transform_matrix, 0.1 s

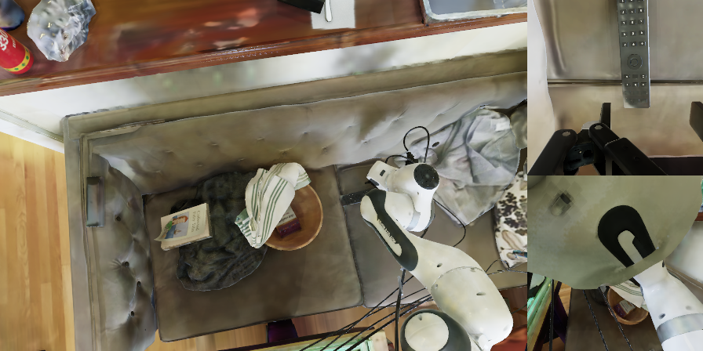R 502 -392 -122, -1 9 -100, -100 -1 1, 69. Camera 450 3 1028, 15 -3 -99, -16 -99 0
matrix: 0.005 -1.000 -0.007 0.502 -0.996 -0.006 0.093 -0.392 -0.093 0.007 -0.996 -0.122; gripper: 0.069

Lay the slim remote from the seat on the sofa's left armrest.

matrix: 0.040 -0.999 -0.004 0.508 -0.988 -0.040 0.152 -0.410 -0.152 -0.002 -0.988 -0.153; gripper: 0.070
